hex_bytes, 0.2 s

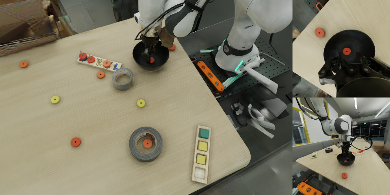R 14 753 604, 2 100 -1, -30 0 -95, 59. Camera 795, 0 89 46, 100 0 0

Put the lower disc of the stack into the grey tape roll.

73985D6D28008008004DD
